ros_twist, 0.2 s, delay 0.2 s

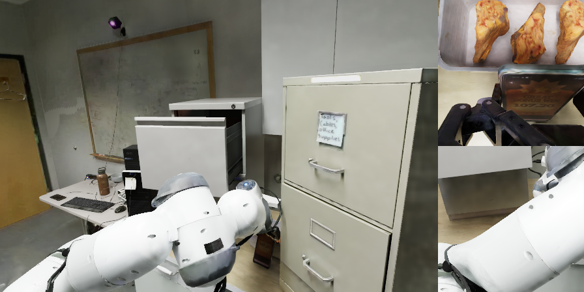R 717 -176 116, 48 -2 -87, -9 -100 -3, 82. Camera -181 -552 755, 81 54 -23, 54 -84 -4

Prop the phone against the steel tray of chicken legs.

twist: {linear: {x: 0.001, y: -0.003, z: -0.001}, angular: {x: 0.00, y: -0.02, z: -0.01}}
gripper: {position: 0.041}
